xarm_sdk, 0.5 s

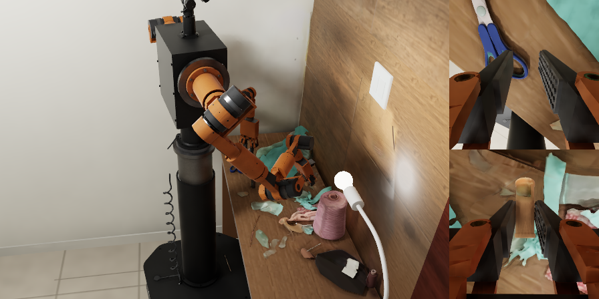R 502 -34 96, 46 20 -86, 26 -96 -8, 19. L 319 253 93, 0 0 -100, 61 -80 0, 25. Base. Camera -344 -1446 1359, 25 79 -56, 95 -30 0
right.set_servo_cartesian([502.1, -34.5, 95.7, -174.6, -29.7, 12.3])
right.set_gripper_position(222)
left.set_servo_cartesian([319.0, 252.8, 92.9, -179.9, -0.1, 37.3])
left.set_gripper_position(293)
base.move(0.0, 0.0, 0.0)

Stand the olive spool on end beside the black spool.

right.set_servo_cartesian([489.2, -34.4, 104.7, -168.9, -25.5, 3.4])
right.set_gripper_position(134)
left.set_servo_cartesian([319.0, 252.8, 92.9, -180.0, -0.1, 37.3])
left.set_gripper_position(310)
